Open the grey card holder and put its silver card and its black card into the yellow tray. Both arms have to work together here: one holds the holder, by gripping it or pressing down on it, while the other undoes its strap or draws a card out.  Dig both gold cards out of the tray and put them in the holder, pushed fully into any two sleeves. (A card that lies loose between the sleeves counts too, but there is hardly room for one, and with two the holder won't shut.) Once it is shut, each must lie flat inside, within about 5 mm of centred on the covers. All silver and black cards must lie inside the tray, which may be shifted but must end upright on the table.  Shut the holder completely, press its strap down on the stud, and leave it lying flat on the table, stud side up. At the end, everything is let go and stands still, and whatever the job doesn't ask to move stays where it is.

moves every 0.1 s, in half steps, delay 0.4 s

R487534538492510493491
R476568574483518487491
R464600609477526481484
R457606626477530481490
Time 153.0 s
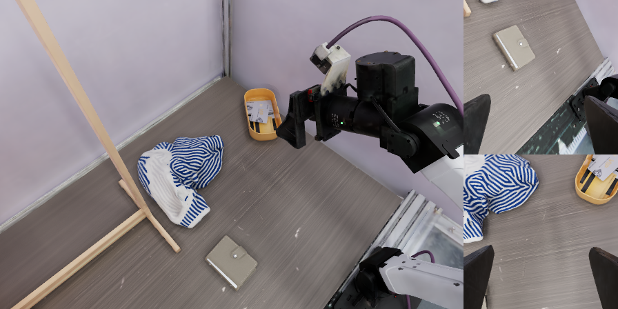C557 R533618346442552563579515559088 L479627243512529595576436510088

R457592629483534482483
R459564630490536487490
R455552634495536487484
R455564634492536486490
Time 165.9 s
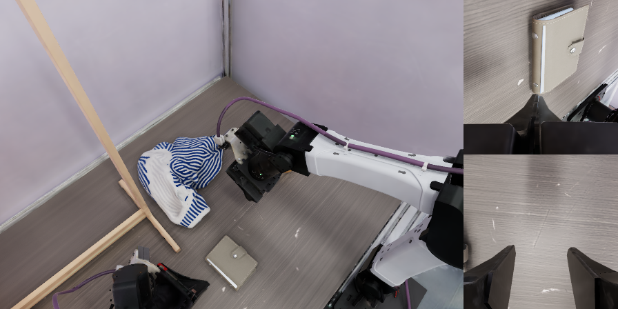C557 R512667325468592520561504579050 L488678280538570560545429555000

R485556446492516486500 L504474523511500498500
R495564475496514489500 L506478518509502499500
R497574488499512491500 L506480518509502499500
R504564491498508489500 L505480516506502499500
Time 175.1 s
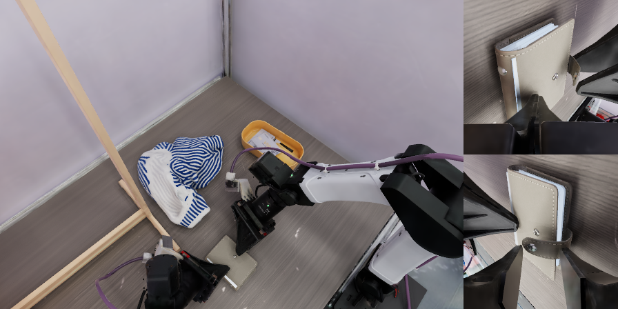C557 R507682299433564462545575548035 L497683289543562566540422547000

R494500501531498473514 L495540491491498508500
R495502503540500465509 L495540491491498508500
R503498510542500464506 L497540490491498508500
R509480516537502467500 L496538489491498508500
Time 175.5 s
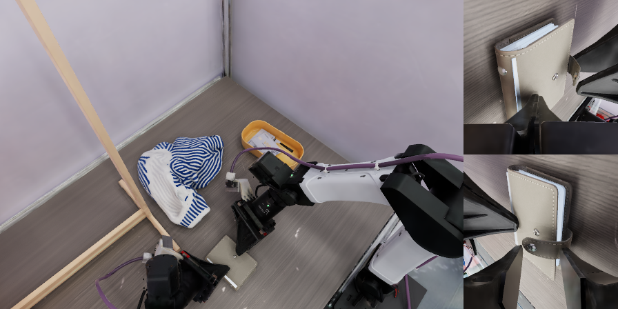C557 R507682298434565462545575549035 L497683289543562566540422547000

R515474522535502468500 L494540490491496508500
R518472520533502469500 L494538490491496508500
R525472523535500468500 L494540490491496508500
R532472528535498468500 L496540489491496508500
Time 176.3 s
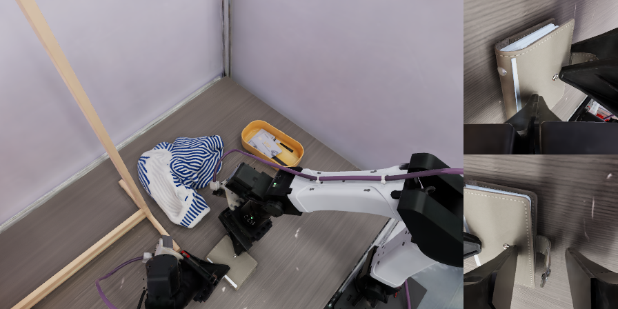C557 R508685303462592494563531571045 L497683290543561566540421547000

R526486513507496489500 L496540489489496509500
R521484509503496494500 L495540487489496509500
R521486509503496494500 L493540488489496509500
R519486510 L495540487489498509500
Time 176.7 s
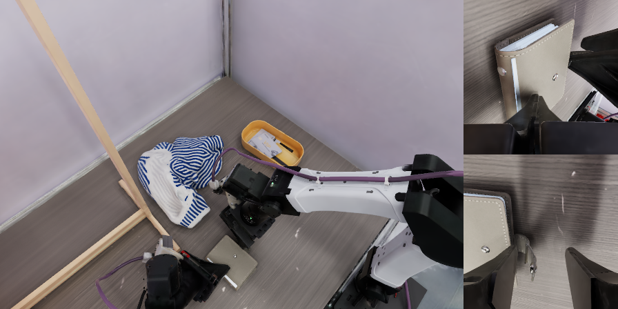C557 R512685307470595504566517573045 L497683290543561566540421547000

R517486506499498498500 L495540487489498509500
R516488504498498497500 L495540487489498509500
R517488502 L493540488489496509500
R516488500 L495540487489498509500
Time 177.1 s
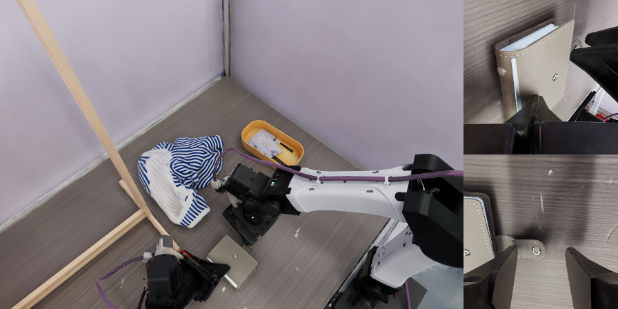C557 R514686310474596509566511574045 L497683290543561567540421547000

R514488501 L495540487489498509500
R516488500 L493540488489496509500
R516488500 L495540487489498509500
R515488498 L495540487489498509500
R513488499 L495540487489496509500
R509488495 L493540488489496509500
R500490493 L495540487489498509500
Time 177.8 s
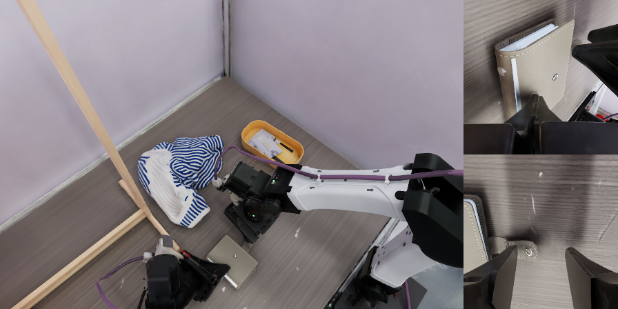C557 R515686311474596509566511574045 L497683290543561567540421547000

R492490493498498504500 L493540488489498509500
R486490496498498508500 L495540487489498509500
R485492497498498508500 L495540487489498509500
R485494497500498507500 L495540487489498509500
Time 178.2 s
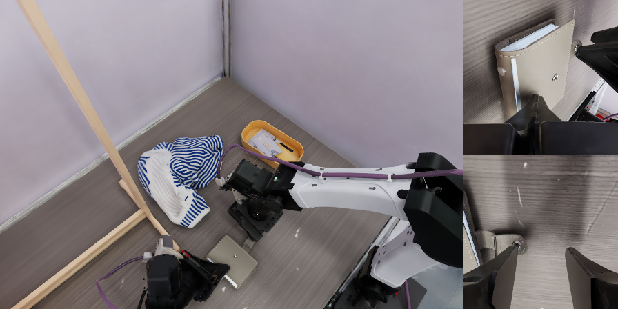C557 R519686311478597509566508575045 L497683290543561567540421547000

R486496499 L495540487489498509500
R488498500 L495540487489498509500
R489498502 L495540487489498509500
R489498502 L495540487489496509500
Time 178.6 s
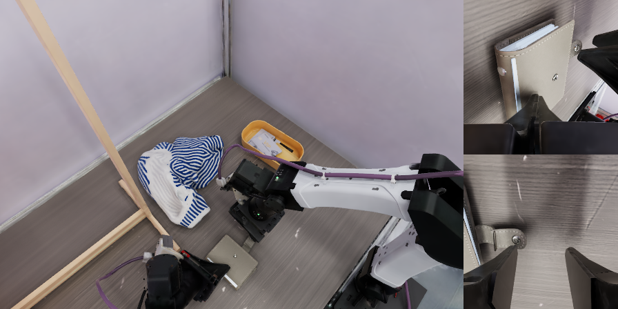C557 R519685311477597509566509575045 L497683290543561567540421547000

R492498502 L495540487489498509500
R495498503 L495540487489498509500
L495540487489498509500
L495540487489496509500
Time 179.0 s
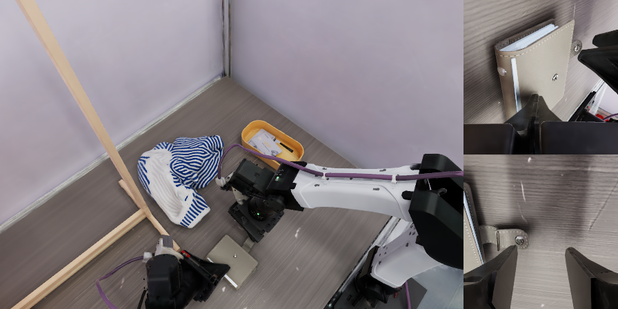C557 R518685311476597508565510575045 L497683290543561567540421547000

L495540487489496509500
L495540487489498509500
L495540487489498509500
R497484495490502506500 L493540488489496509500
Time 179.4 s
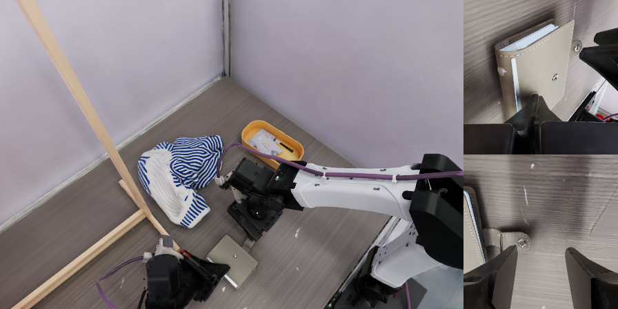C557 R517684311475596509565510575045 L497683290543561567540421547000

R493466488481502515500 L495540487489498509500
R489452481474500522500 L495540487489498509500
R491444477468500525500 L495540487489498509500
R489454469465498527500 L495540487489498509500
R487468466462496526500 L495540487489498509500
R486482460460496527500 L493540488489496509500
R485486458459496528500 L495540487489498509500
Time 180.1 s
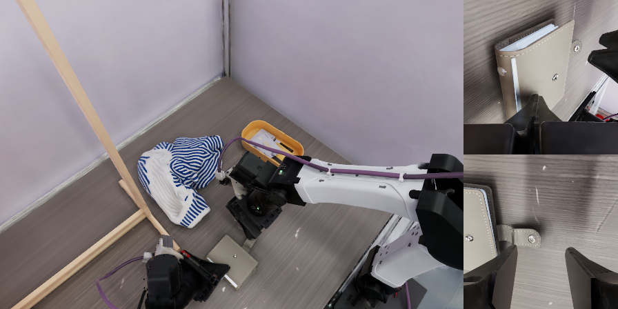C557 R515679311466594501565523573045 L497683290543561567540421547000

R485492458458496531500 L495540487489498509500
R485500458458496531500 L495540487489498509500
R486514455462496526500 L495540487489498509500
R484520456468496521500 L495540487489498509500
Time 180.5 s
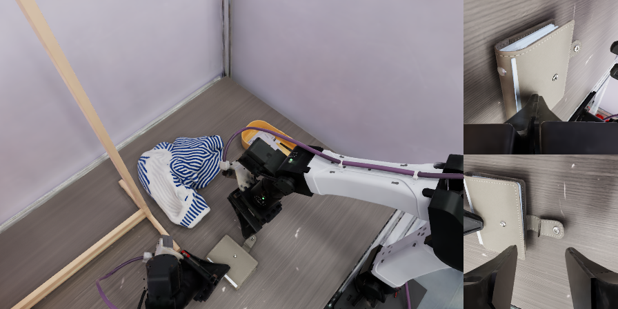C557 R512674308453588487561542567045 L497683290543561567540421547000

R483526459474496515500 L495540487489498509500
R487528466476498511500 L495540487489498509500
R489528469479500508500 L495540487489498509500
R493528472481500507500 L495540487489498509500
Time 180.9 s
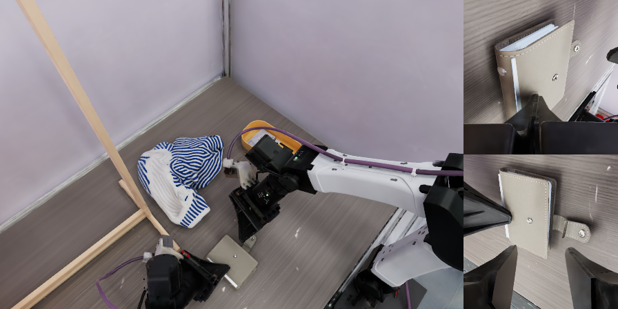C557 R509673305443579476554557562045 L497683290543561567540421547000

R495528471482500506500 L495540487489498509500
R496528470484498505500 L495540487489498509500
R499526470483498503500 L495540487489496509500
R500522472487498501500 L495540487489496509500
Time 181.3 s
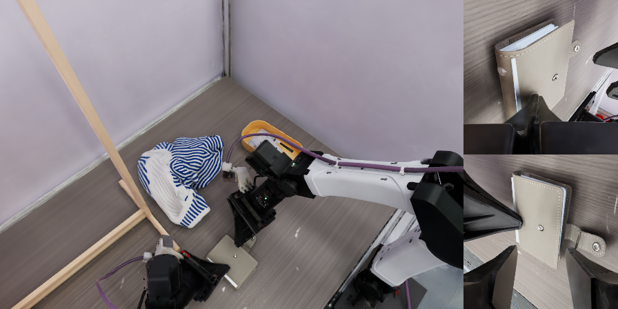C557 R507675303438573471550565558045 L497683290543561567540421547000

R504520475487498498500 L495540487489498509500
R508518474487498498500 L495540487489498509500
R509518476489496497500 L495540487489496509500
R511518475489496497500 L495540487489496509500
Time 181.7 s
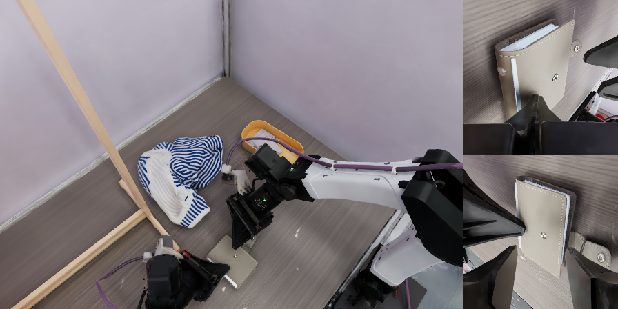C557 R505677302435570470548568555045 L497683290543561567540421547000

R512520477488496495500 L495540487489498509500
R510518478488498495500 L495540487489498509500
R507510484492498498500 L495540487489498509500
R504502491 L495540487489498509500
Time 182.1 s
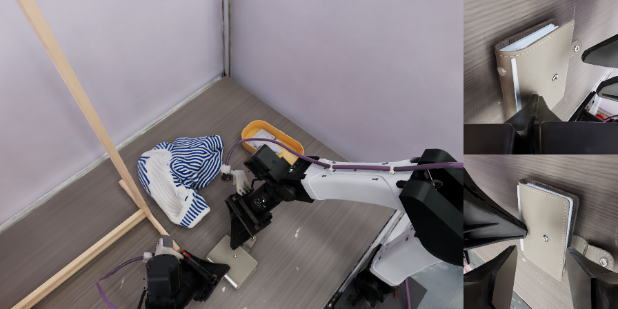C557 R504677302434569469547569555045 L497683290543561567540421547000

L495540487489496509500
R498496501 L495540487489496509500
L493540488489498509500
L495540487489498509500
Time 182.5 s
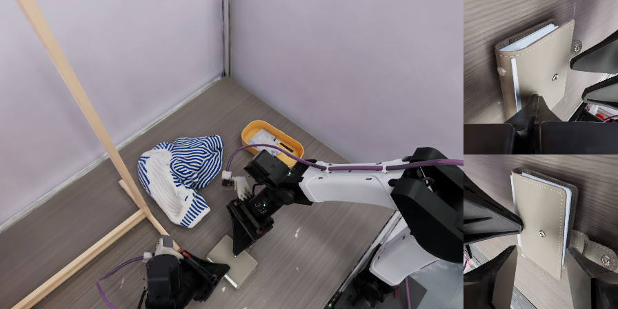C557 R506680299436569465548571552045 L497683290543561567540421547000

L495540487489498509500
L495540487489498509500
L495540487489496509500
R498502501502502499505 L495540487489498509500
R496506500504504500505 L493540488489496509500
R493510500504504500507 L493540488489496509500
R494514501504504500500 L495540487489498509500
R494510506506504499500 L495540487489498509500
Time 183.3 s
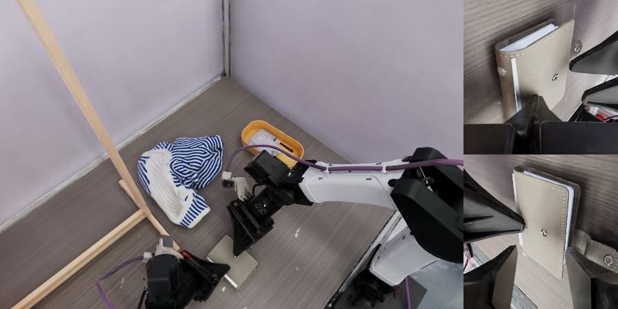C557 R506680298436568464548571552045 L497683290543561567540421547000

R496508509506506499500 L495540487489498509500
R496508505505504497500 L495540487489498509500
R495510499505504497500 L495540487489498509500
R494508497505504497500 L495540487489498509500
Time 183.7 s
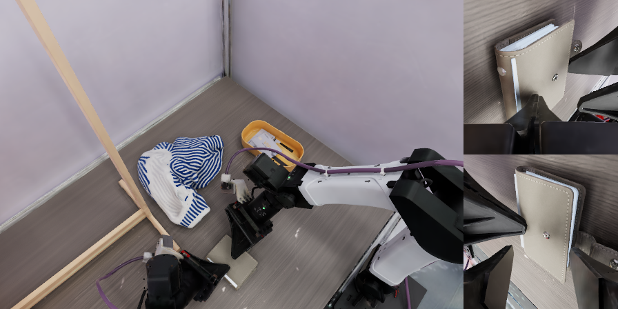C557 R505680297436568464547572551052 L497683290543561567540421547000

R491508496505504497500 L495540487489498509500
R489506497505504497500 L495540487489496509500
R490504499505504497500 L495540487489498509500
R490504499 L495540487489498509500
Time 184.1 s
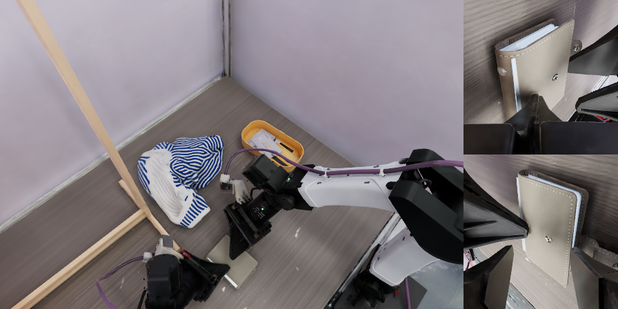C557 R504680296435567465547572551052 L497683290543561567540421547000

R490504499 L495540487489498509500
R490502499 L495540487489498509500
R490504499 L493540488489496509500
R490502499 L495540487489498509500
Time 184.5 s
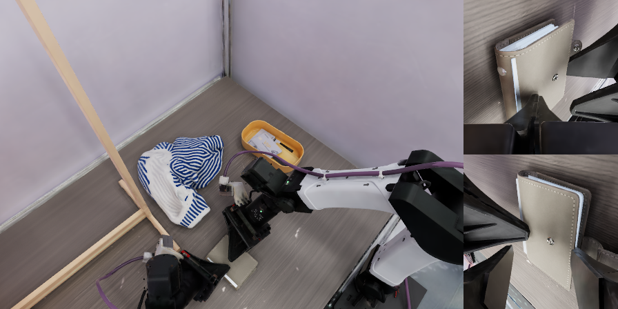C557 R504681296436569466549571550052 L497683290543561567540421547000

R490502499 L495540487489498509500
R492504498 L495540487489498509500
R492504498 L495540487489496509500
R488496495 L484512479481498515500
R487490494 L474486471473500525500
R486488492 L468474468469502527500
R483480491 L451468447475502524500
R485474497 L441462435487502517500
R483468503504502502500 L430454427495502512500
